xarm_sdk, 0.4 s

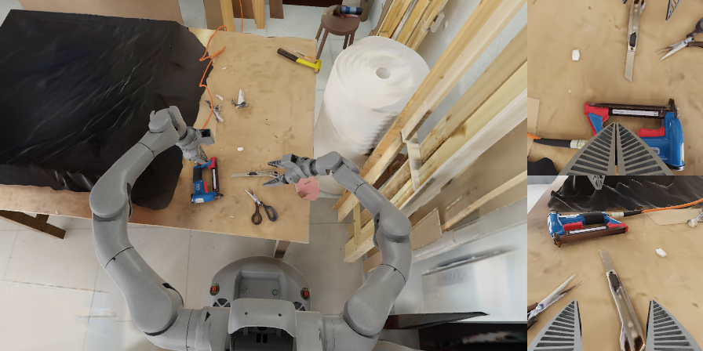R 598 -5 44, 13 73 -67, 98 -18 0, 94. L 607 258 125, 5 -21 -98, -97 -23 0, 0. Camera 44 10 1276, 41 0 -91, 5 -100 2
right.set_servo_cartesian([597.8, -5.1, 43.7, -179.7, -48.0, 79.6])
right.set_gripper_position(667)
left.set_servo_cartesian([606.8, 258.2, 124.6, -179.8, -12.2, -76.7])
left.set_gripper_position(0)

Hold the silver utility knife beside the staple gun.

right.set_servo_cartesian([597.4, -7.3, 32.9, -179.8, -48.0, 80.0])
right.set_gripper_position(674)
left.set_servo_cartesian([606.9, 258.1, 124.6, -179.7, -12.2, -76.8])
